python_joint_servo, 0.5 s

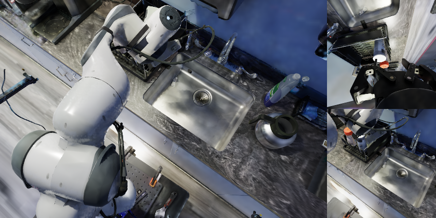R joints 40 0 -28 -115 35 126 -80, 584 219 511, 16 52 -84, -96 30 0, 87. Camera 146 -168 1240, 30 19 -93, 52 -85 0
arm.servo_j([0.692, -0.007, -0.483, -2.004, 0.610, 2.203, -1.404])
arm.gripper.move(0.087)

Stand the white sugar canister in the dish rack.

finish()
